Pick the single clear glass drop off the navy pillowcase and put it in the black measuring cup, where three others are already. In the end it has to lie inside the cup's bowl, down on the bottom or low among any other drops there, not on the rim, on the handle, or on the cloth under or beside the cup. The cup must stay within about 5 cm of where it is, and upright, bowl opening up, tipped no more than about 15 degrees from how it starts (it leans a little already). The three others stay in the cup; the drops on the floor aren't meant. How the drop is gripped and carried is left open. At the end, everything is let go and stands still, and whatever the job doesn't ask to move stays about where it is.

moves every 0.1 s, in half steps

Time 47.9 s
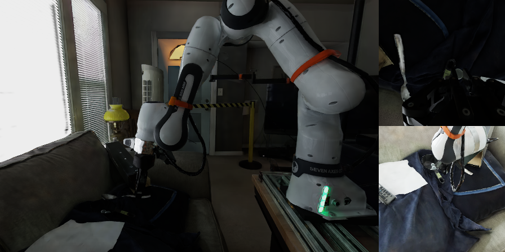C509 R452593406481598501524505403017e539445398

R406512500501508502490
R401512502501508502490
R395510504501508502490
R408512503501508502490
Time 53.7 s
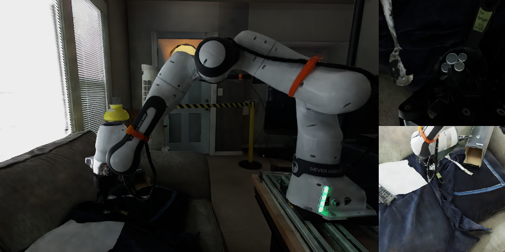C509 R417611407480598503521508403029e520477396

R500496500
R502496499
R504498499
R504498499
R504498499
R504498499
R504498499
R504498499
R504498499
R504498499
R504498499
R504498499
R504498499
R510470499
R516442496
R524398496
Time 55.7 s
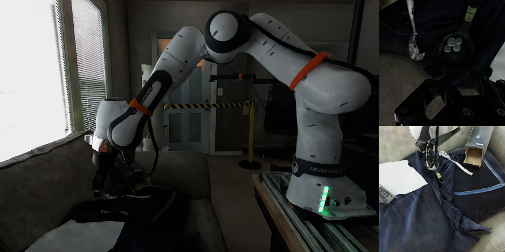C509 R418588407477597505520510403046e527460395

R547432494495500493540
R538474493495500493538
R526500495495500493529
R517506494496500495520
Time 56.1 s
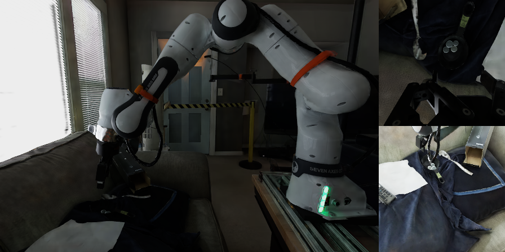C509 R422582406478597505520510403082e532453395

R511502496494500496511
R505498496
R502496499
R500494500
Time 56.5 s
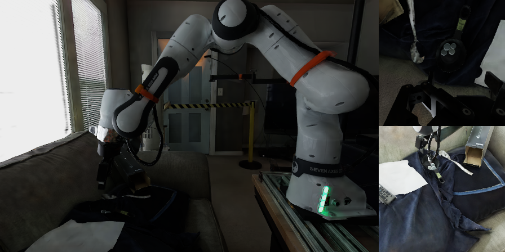C509 R423582406480598503519507402089e532453396

R497494499
R497496499
hold
hold
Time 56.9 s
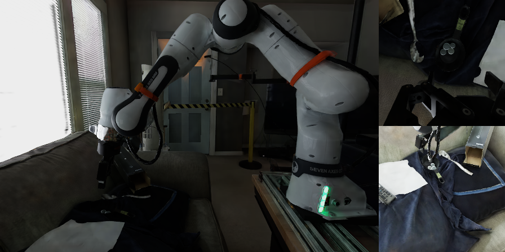C509 R423581406480598503520507402089e532452396

hold
hold
hold
hold
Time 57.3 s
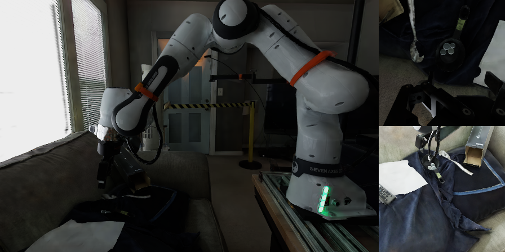C509 R423581406480598503520507402089e532452396

hold
hold
hold
hold
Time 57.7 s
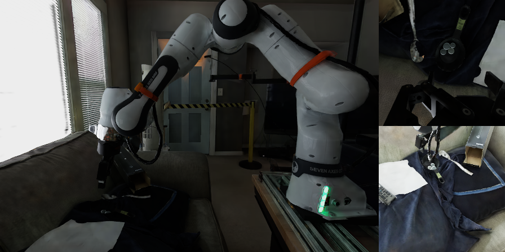C509 R423581406480598503520507402089e532452396

hold
hold
hold
hold
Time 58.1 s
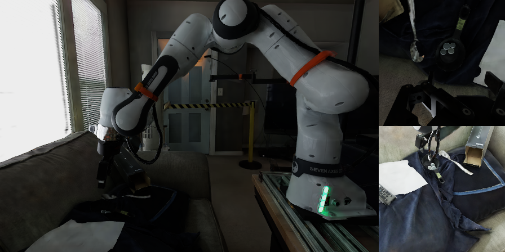C509 R423581406480598503520507402089e532452396

done
